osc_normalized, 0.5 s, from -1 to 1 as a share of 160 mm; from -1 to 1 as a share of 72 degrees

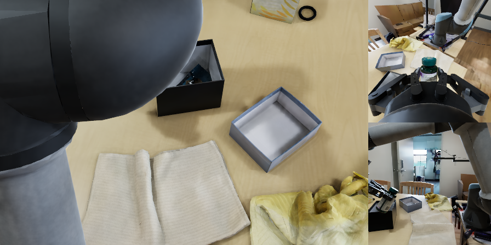R 437 195 210, -61 -46 -64, -61 79 1, 47. Camera -13 -2 796, 50 9 -86, 20 -98 1

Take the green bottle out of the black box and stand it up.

[-0.153, 0.178, -0.402, -0.298, 0.208, 0.331, 0.84]
